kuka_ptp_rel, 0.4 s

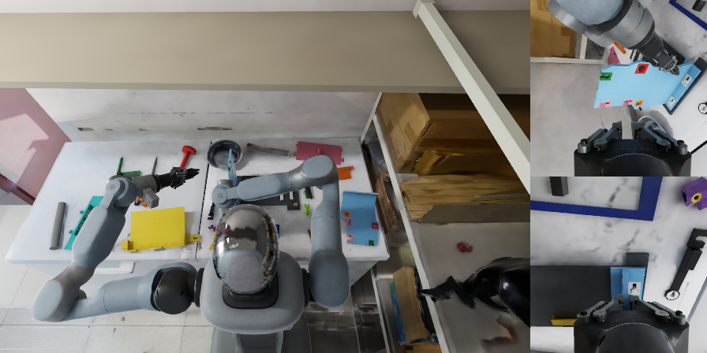R joints 40 87 -78 99 -22 -10 -74, 472 114 55, 50 1 -87, -2 100 0, 8. L joints 91 -11 -72 -115 -1 -31 39, 472 245 259, 59 -68 -43, -26 34 -90, 15. Camera -174 -43 1177, 56 1 -83, 1 -100 -1

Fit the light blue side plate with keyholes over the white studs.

R: PTP_REL {A1 0.74, A2 0.40, A3 -1.15, A4 -0.23, A5 0.85, A6 -0.37, A7 1.18}
R: GRIP(0.0)
L: GRIP(15.9)
